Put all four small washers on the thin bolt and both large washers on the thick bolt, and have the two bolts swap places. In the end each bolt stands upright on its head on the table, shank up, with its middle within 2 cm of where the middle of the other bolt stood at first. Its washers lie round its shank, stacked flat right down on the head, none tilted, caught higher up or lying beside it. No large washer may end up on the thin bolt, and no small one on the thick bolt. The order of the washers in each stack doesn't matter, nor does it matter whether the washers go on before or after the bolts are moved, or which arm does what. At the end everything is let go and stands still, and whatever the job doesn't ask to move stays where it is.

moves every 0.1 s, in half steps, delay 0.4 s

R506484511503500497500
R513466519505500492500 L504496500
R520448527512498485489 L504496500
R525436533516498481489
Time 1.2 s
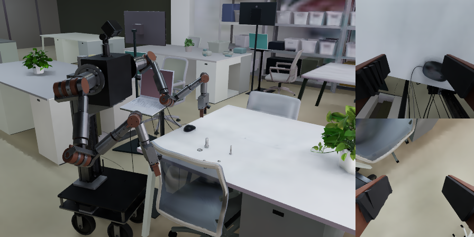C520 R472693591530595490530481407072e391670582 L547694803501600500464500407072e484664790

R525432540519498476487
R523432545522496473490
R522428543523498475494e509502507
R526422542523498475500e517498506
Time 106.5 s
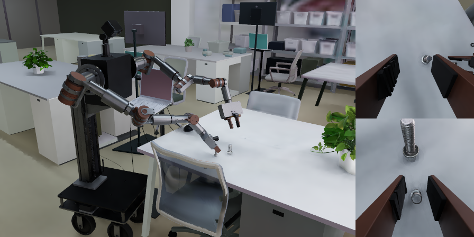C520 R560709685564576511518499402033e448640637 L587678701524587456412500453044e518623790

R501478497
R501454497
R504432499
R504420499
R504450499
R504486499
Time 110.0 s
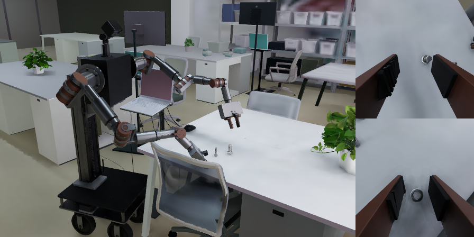C520 R541715649564576511518499402033e430651597 L587678701524587456412500453044e518623790

R500504500
hold
R500500500
hold
hold
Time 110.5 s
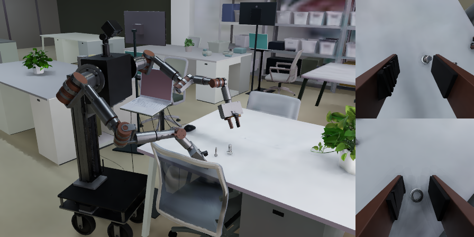C520 R541716649564576511518499402033e430651598 L587678701524587456412500453044e518623790

hold
R500502500500500500495
R500502500500500500495
R500502500500500500486
R500502500500500500487
R500502500500500500495
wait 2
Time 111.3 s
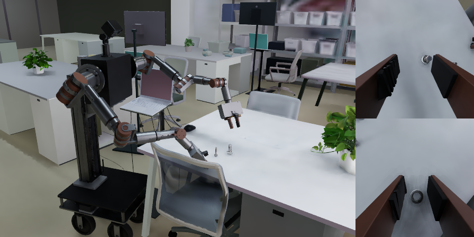C520 R542716649565575511518499402021e430651598 L587678701524587456412500453044e518623790

hold
R500494500
R500486500
R499474498
R501466497
R510456509
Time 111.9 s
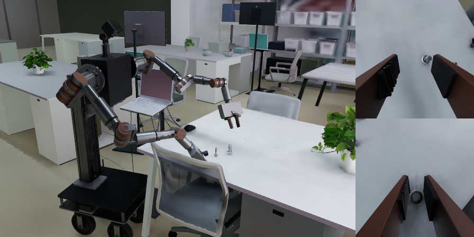C520 R542716649565575511518499402019e430651598 L587678701524587456412500453044e518623790

R515454522
R521448533
R522442541
R520444537
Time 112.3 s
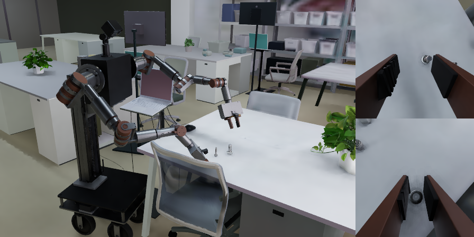C520 R541711649564576511518499402019e431649597 L587678701524587456412500453044e518623790

R518450532
R511472517
R505490507
hold
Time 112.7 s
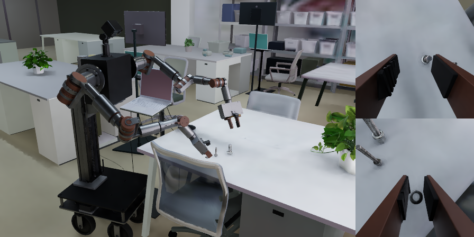C520 R545699656564576511518499402019e437645601 L587678701524587456412500453044e518623790

hold
R512500508e507498514
R537500535502502499500e522494547
R556504571e538488586
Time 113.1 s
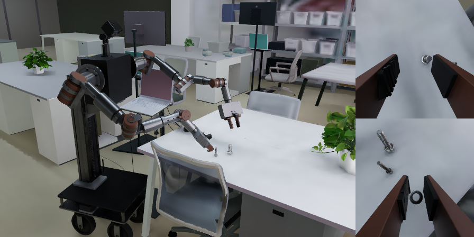C520 R547694660565575511518499402019e440643604 L587678701524587456412500453044e518623790

R561504597e542480614
R550508605e537476618
R531510595e526474604
R514506565500498500500e514482567
R504502528e505492530
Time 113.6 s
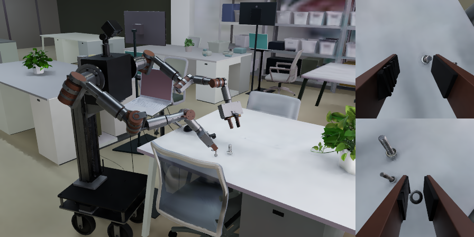C520 R557696671565576510517499401019e445641618 L587678701524587456412500453044e518623790

R500500506
hold
hold
hold
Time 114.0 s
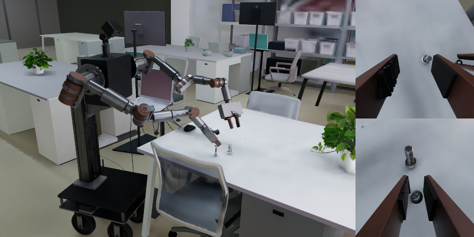C520 R561698684565576511518500402019e449638633 L587678701524587456412500453044e518623790

R501502502
R499504503
R499504503
R498506501
R498504501
R497504503
R499504503
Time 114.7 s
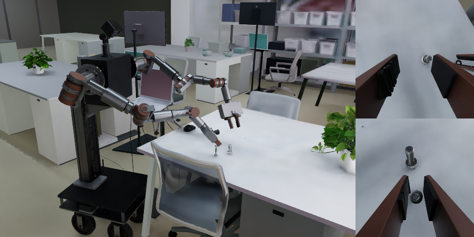C520 R561698684565575511518499402019e449638634 L587678701524587456412500453044e518623790

R499506503
R500506500
R500506500
hold
hold
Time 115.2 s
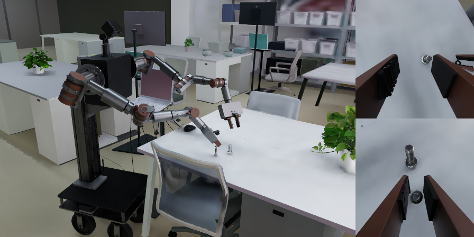C520 R561699685565575511517500402019e449638634 L587678701524587456412500453044e518623790

hold
hold
hold
R498500501
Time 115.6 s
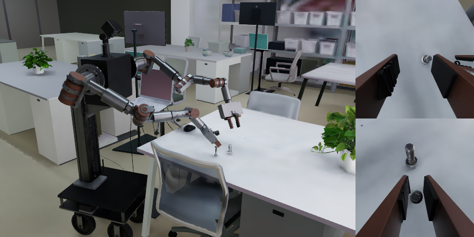C520 R561700685565575511517500402019e449638634 L587678701524587456412500453044e518623790

R497502497
hold
R500502500
R501502502
R500502504
R499504503
R498504501
R500504500
R500504500
R500504500
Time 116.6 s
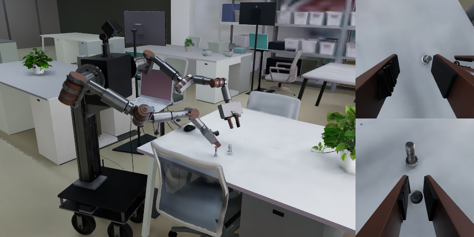C520 R561700685565575511518500402019e449639634 L587678701524587456412500453044e518623790

hold
R501504502
R500504500
hold
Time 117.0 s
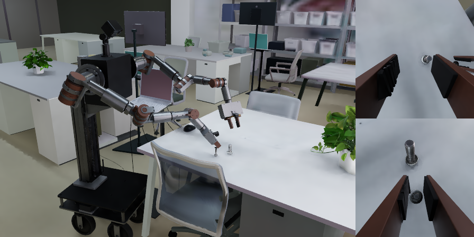C520 R561701685565575511517500402019e449639634 L587678701524587456412500453044e518623790

hold
hold
hold
R500506500
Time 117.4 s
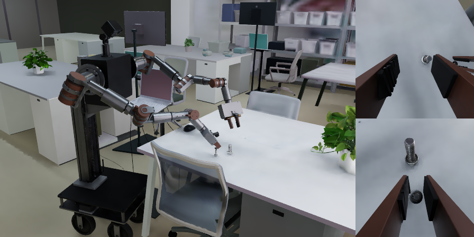C520 R561702685565575511517500402019e448639635 L587678701524587456412500453044e518623790

R500510500
R500512500
R499514503
R498516501
R500514500
R500512500
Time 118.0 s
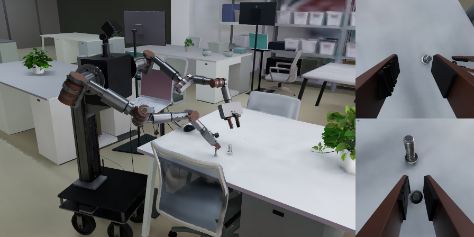C520 R561703685565575511517499402019e448639635 L587678701524587456412500453044e518623790

R500512500
R500510500
R501506502
R501502502501500502513
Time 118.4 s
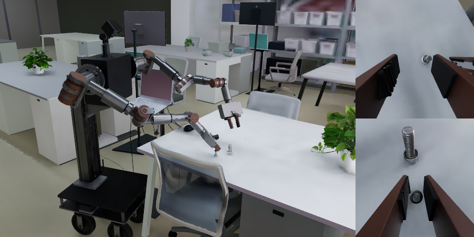C520 R561707685565575511518499402019e448640636 L587678701524587456412500453044e518623790

R498500501500500500513
hold
hold
hold
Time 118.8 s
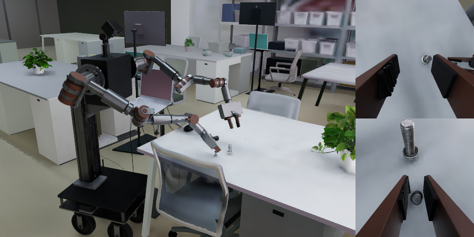C520 R561709685564576511518500402027e448640637 L587678701524587456412500453044e518623790

hold
R492504496499500503500
R483510495498500505500
R488506496
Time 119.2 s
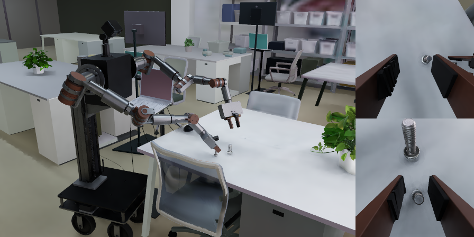C520 R561708685565575511517500402031e448640637 L587678701524587456412500453044e518623790

R497502499500500500474
R502500499500500500474
R500500500500500500493
hold
hold
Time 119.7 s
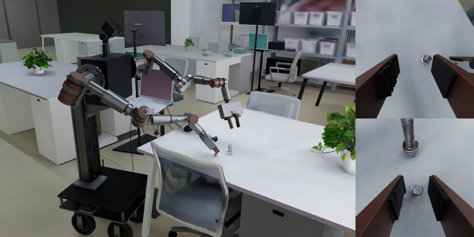C520 R559709684563577510517499402022e447641636 L587678701524587456412500453044e518623790

hold
R502492499
R502484499
R502474499
R503466501
R502460499
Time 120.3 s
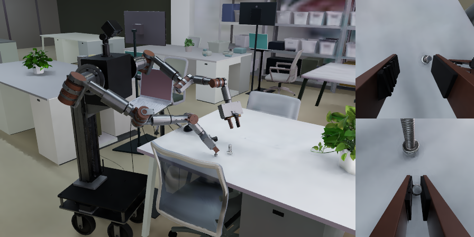C520 R558709684563577510517499402009e448641635 L587678701524587456412500453044e518623790

R502454499
R502472499
R502492499
hold
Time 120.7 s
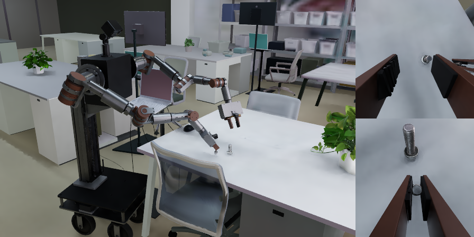C520 R558703685563577510517499402009e448639634 L587678701524587456412500453044e518623790

hold
hold
R487512539e498504524
R457538625501500502491e494510581
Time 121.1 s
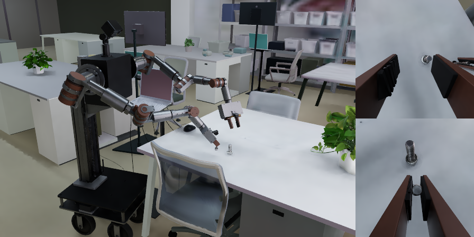C520 R559699684563577510517499402009e449638635 L587678701524587456412500453044e518623790

R428550691501496502491e485510625
R434532663e483506604
R468510576e491502546
R491504516
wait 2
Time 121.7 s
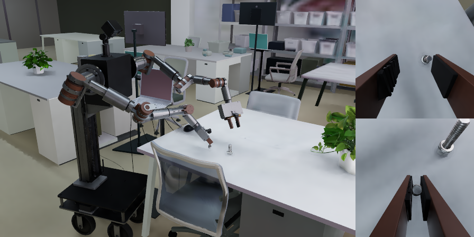C520 R549706710563577511518499402009e447639648 L587678701524587456412500453044e518623790

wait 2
R499502503
R499504503
R499504503
R499502503
R499504503
R499504503
